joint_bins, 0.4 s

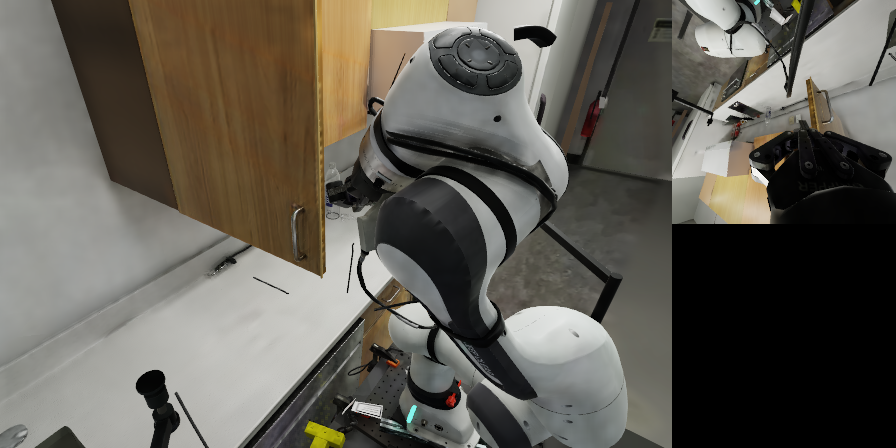R joints -37 -77 25 -90 14 62 28, 106 218 866, 56 -43 -71, 60 80 -1, 0. Camera -177 670 1145, 50 -70 -51, -81 -58 0

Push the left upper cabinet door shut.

111 133 141 137 137 134 140 0
